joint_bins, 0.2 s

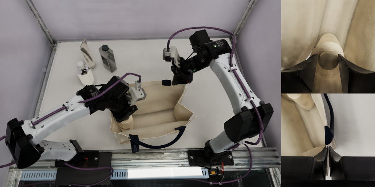R joints 17 89 95 -78 -41 -54, 263 -133 248, 4 70 -71, 98 -18 -11, 4. L joints -51 72 62 -50 8 12, 166 78 155, 21 -46 -86, -91 -42 0, 44. Camera -186 -8 946, 49 2 -87, -1 -100 -3

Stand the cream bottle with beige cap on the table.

128 128 128 128 128 128 0 127 128 128 128 127 127 0
